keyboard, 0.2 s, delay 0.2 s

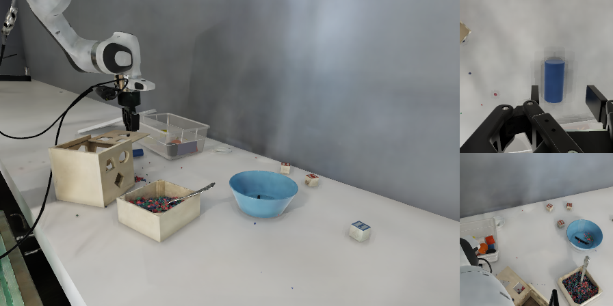R -348 280 972, 0 100 0, -55 0 83, 54. Camera 362, 1 32 95, 100 -5 0

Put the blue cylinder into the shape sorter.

> f19 x1
